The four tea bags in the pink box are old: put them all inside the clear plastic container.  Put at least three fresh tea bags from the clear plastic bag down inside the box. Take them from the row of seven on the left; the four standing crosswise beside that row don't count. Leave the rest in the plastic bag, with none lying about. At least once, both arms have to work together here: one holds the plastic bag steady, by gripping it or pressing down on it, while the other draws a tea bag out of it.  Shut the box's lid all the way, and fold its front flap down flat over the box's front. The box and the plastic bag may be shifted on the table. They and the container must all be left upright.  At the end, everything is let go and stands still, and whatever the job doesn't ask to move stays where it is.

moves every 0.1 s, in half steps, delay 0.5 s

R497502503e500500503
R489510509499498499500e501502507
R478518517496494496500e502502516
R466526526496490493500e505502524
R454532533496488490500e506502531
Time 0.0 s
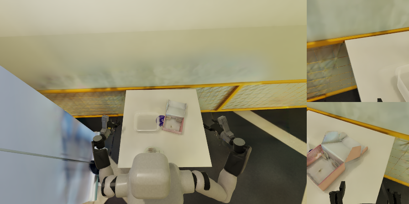C561 R601740340466556576591499542070e603747227 L413772355518557581598498480071e422764229

R447540537494486486500e506502537
R438544540493484485500e508502544
R431546542494482480500e508500547
R426548542494480477500e508498549
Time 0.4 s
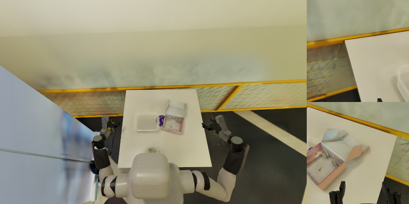C561 R598743342466558574590497544070e603747229 L413772355518557581598498480071e422764229

R423548539494478475500e508494552
R425546536497476472500e509492554
R428546531498476467500e508490552
R432546526500476466500e509488551
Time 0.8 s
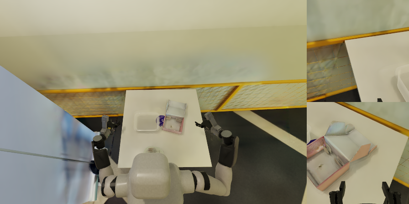C561 R588752349466566567585491552070e604747235 L413772355518557581598498480071e422764229

R437542522501476467500e508484549
R445538519502478466500e508482547
R454536516504478465500e508482544
R462534513504478465500e508480541
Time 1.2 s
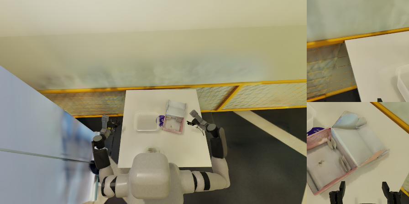C561 R574763357470574560573477564070e606746245 L413772355518557581598498480071e422764229

R469532509504480467500e506480537
R476526507504482470500e506480531
R482522507505484474500e507482527
R487518507505486477500e506482523
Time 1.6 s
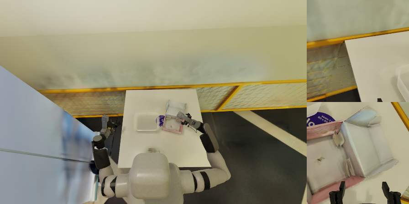C561 R563771360479580557557463573070e607744253 L413772355518557581598498480071e422764229

R492516503505488480500e506486517
R496510501503492486500e504490513
R497506500500494492500e501494507
Re501496504
